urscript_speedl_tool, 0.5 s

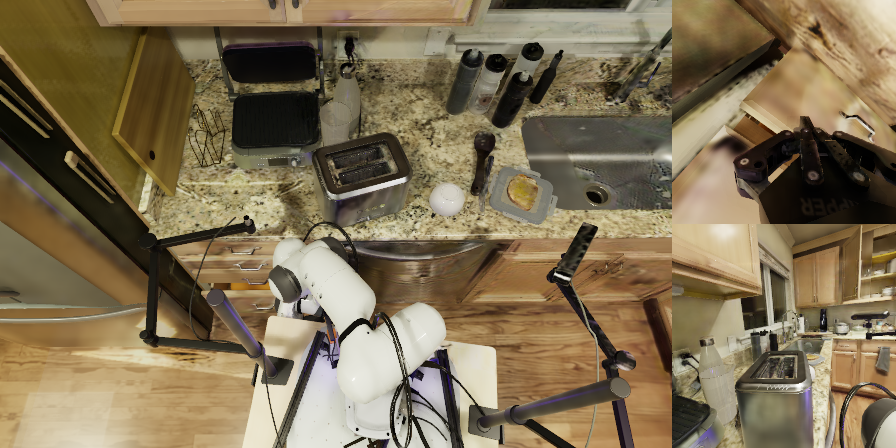R -154 1704 513, 4 86 51, -78 35 -52, 0. Camera 1970, 0 89 45, 100 0 0

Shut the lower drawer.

speedl(in_tool([-0.018, -0.032, 0.020, 0.02, -0.06, -0.07]), a=5)
rq_move(255)
